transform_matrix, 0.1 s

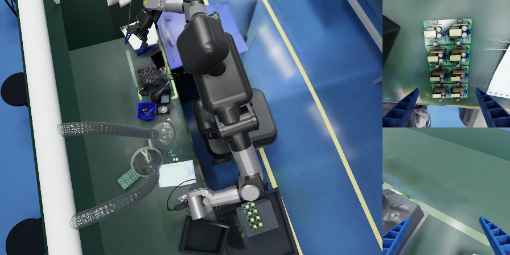R 346 -513 179, 70 39 -59, 50 -87 1, 102. L 224 479 61, -1 0 -100, 14 -99 0, 83. Camera 217 368 1385, -7 -23 -97, -96 28 0
right matrix: 0.511 0.495 0.703 0.346 0.304 -0.869 0.391 -0.513 0.804 0.014 -0.594 0.179; gripper: 0.102
left matrix: 0.990 0.138 -0.007 0.224 0.138 -0.990 0.000 0.479 -0.007 -0.001 -1.000 0.061; gripper: 0.083

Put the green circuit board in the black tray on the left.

left matrix: 0.989 0.147 -0.005 0.224 0.147 -0.989 -0.001 0.477 -0.005 0.001 -1.000 0.051; gripper: 0.082
